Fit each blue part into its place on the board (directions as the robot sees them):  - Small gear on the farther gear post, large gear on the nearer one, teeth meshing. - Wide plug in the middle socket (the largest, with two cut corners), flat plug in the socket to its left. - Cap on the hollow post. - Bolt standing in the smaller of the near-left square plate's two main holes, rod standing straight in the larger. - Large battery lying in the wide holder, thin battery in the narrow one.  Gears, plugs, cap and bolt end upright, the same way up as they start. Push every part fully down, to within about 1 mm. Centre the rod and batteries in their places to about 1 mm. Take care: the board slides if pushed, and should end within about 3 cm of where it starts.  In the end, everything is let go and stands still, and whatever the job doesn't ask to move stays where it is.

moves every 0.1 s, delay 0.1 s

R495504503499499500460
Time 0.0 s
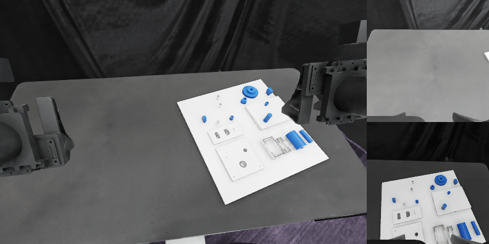C557 R565575310490565576599499514073 L442577287490569572599499515074

R491509506497499499460
R482518513494498498465
R474528520492497498486
R465540527488496497507
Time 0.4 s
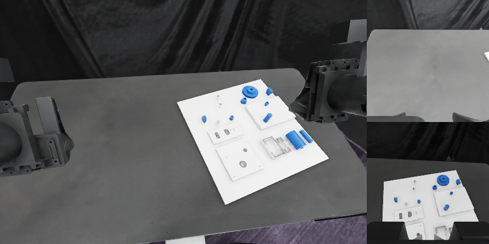C557 R562577312488566574598499518022 L442577287490569572599499515074

R461547531486496496500
R455550535486496495500
R453551536486496495500
R453551536486497495500
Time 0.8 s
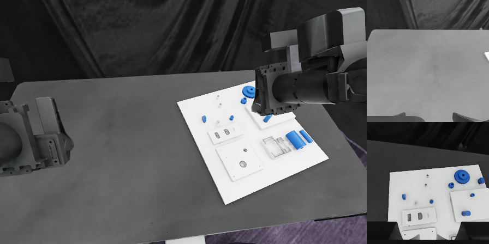C557 R548592322484577561596498527026 L442577287490569572599499515074

R453552535485497495500
R456552530484497495500
R460555523482496493500
R471554510482497493500
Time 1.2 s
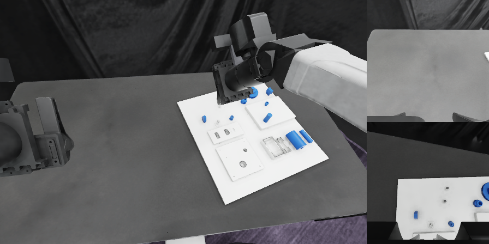C557 R531605338482583553594499533026 L442577287490569572599499515074

R480553500483498494500
R493547488485499495500
R500541485488500496500
R502533485490501497500
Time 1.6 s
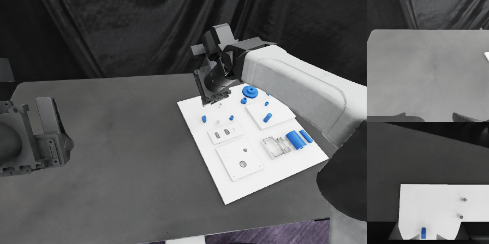C557 R524616343484588545593498536026 L442577287490569572599499515074

R502531485492501497500
R502531485492501497500
R502529486492501497500
R500524489493501498500
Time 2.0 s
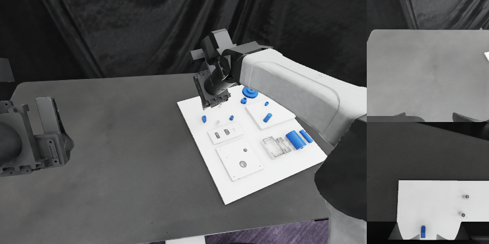C557 R524619342485589543593498536026 L442577287490569572599499515074

R499522490494501498500
R499522490494501498500
R500522490494501498500
R500521491494500499500
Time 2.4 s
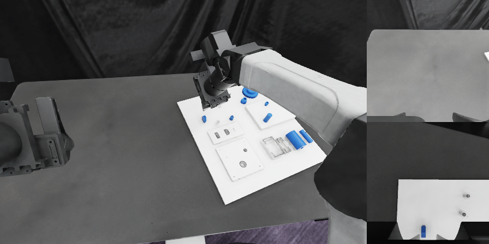C557 R524620341485589542593499536026 L442577287490569572599499515074

R500516493495500499500
R501508496
R500501498
R500497499
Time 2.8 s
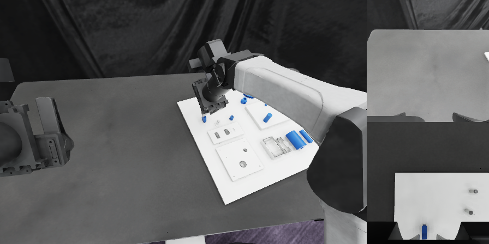C557 R524625340487592538593499536026 L442577287490569572599499515074

R500497499
R500497499
R500497499
R500497499
R500497499
R500497499
R500497499
R501497499
R498499498
R496500497
R496506497
R497511498
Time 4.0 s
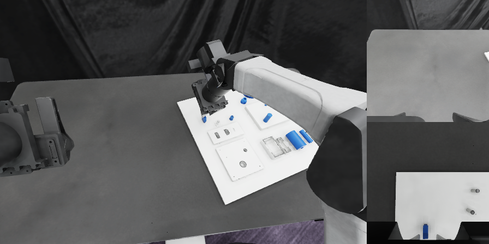C557 R524626339487592537593499536026 L442577287490569572599499515074

R498512501
R497509506503500501500
R496502510504500502500
R495500511505500502500
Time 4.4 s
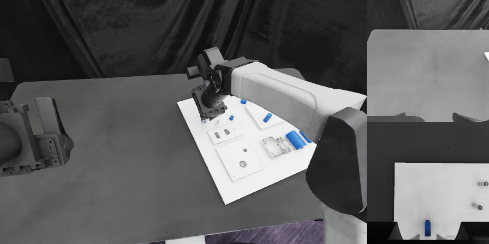C557 R524629336488593534593499537026 L442577287490569572599499515074

R496499510504500502500
R496500509504500502500
R496500508503500502500
R497500508503500501500
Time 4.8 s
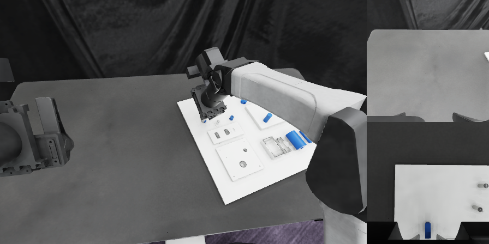C557 R524629337487593535593499537026 L442577287490569572599499515074

R497499508503500501500
R497500507503500501500
R498500506
R499500504
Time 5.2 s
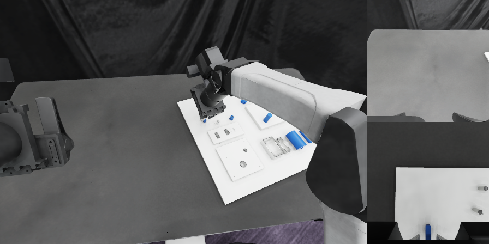C557 R523629338486592537593499537026 L442577287490569572599499515074

R500501502
hold
hold
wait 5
R501501500500500500474
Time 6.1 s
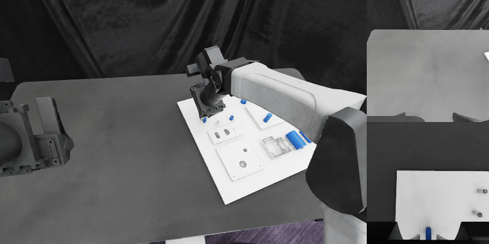C557 R523629339486591538593499537026 L442577287490569572599499515074

R501501500500500500474
R500501500500500500487
R501501500500500500493
R501501500500500500493
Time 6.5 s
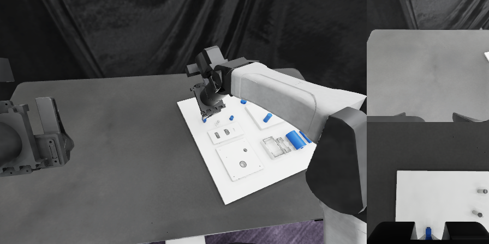C557 R523629339485591538593500537007 L442577287490569572599499515074

R500501500500500500493
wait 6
R501501499
R501501499
hold
hold
hold
hold
hold
R500489499
R501478499
R500471499
R500464499
R504461493499500497493
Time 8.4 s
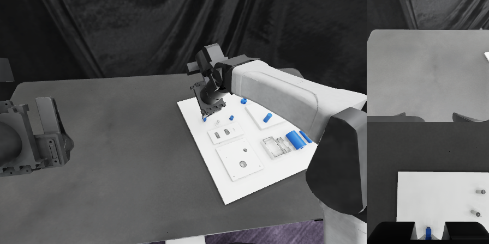C557 R523627339485591538593500537007 L442577287490569572599499515074

R509462486499501495493
R521471468498501488493
R530475455498501481493
R531481453500501480493
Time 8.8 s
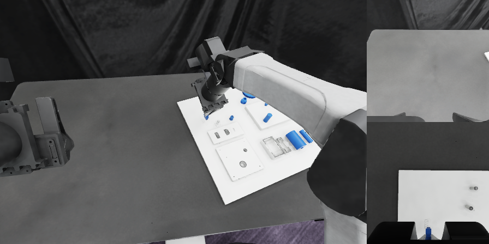C557 R525623336490593536593496536007 L442577287490569572599499515074

R528486460502501482493
R521494477503501488493
R514498492504501493493
R506494504506501497493
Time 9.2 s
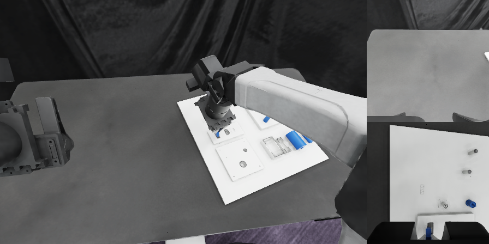C557 R532626322505595530591483538007 L442577287490569572599499515074

R501490509508501500493
R500489509508501500493
R500488508507501500493
R500487507506501500493
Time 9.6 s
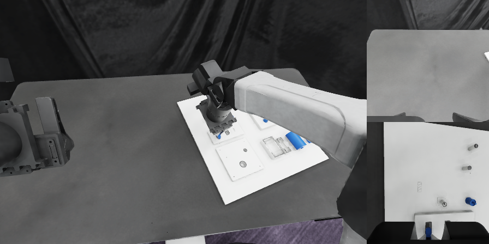C557 R533627322507595532591481538007 L442577287490569572599499515074

R500487507505501500493
R500487506505501500493
R500487506505501500493
R500488506505501500493
R500488506505501500493
R500488505504501500493
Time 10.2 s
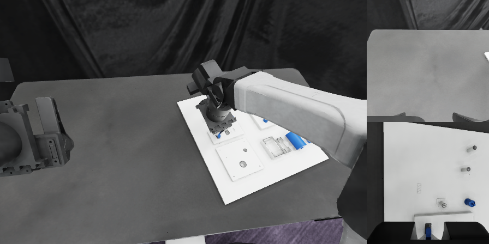C557 R533627322507594533591480537007 L442577287490569572599499515074

R499491503
R498495501
R498498500
R498499500
